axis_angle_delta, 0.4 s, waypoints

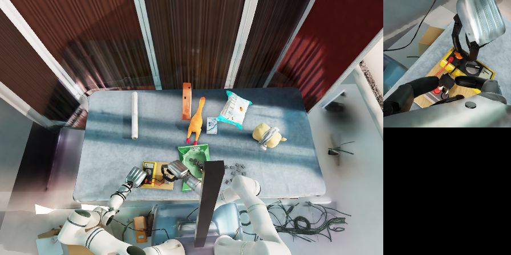R 376 160 121, -20 75 -63, 86 45 25, 21, tips 4 97 111, -8 118 141, -16 79 91, -33 80 78, -49 78 65. L 376 281 40, -2 -28 -96, 92 -39 9, 0, tips -14 100 106, 5 104 142, 11 79 90, 26 80 78, 42 87 67. Camera 51 23 1303, 45 -2 -89, -5 -100 -1

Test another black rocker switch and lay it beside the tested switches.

right position: 4.8 -15.1 -1.9; rotation: -0.94 0.12 -0.33 11.0; gripper: 0.0; thumb: 0.0 0.0 0.0; index: 0.0 0.0 0.0
left position: 0.0 0.0 0.0; index: 0.0 0.0 0.0
